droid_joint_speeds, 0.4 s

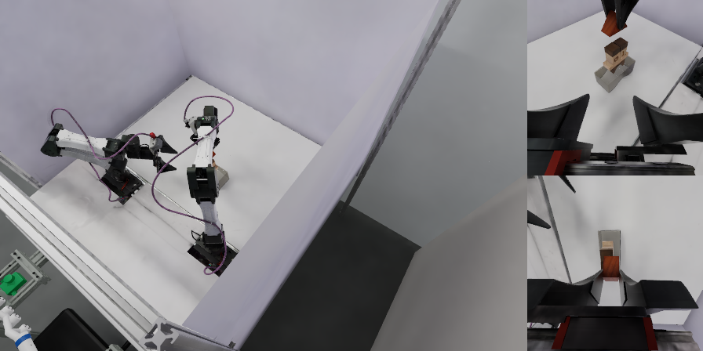R joints 38 107 106 -70 -22 -47, 288 -31 206, 0 47 -88, 100 -2 -1, 30. L joints -55 36 14 6 -7 -2, 180 89 156, 65 -71 -26, -73 -68 1, 90. Camera -210 -711 1301, 42 31 -85, 59 -81 0

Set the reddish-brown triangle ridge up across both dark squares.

[0.02, -0.03, -0.17, 0.14, 0.00, 0.01, 0.74, 0.00, 0.00, 0.00, 0.00, 0.00, 0.00, 0.00]
